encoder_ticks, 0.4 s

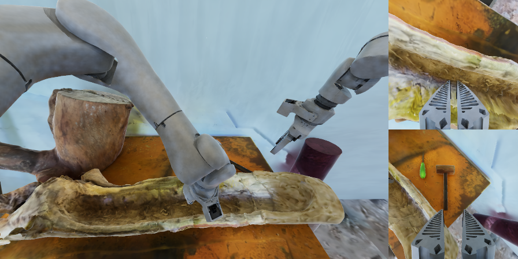R joints 83 -69 -156 -110 70 -53 31, 381 -343 205, 30 17 -94, 74 -66 12, 59. L joints -44 4 126 -135 -21 59 -44, 234 18 51, 36 12 -93, -40 92 -3, 17. Base. Camera -116 24 581, 86 -1 -50, -1 -100 1
2996,1267,271,792,2839,1444,2403,59,1546,2090,3486,508,1807,2716,1543,17,0,0,2048

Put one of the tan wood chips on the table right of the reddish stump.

2996,1267,271,792,2839,1444,2403,60,1551,2088,3488,509,1808,2720,1546,17,0,0,2048
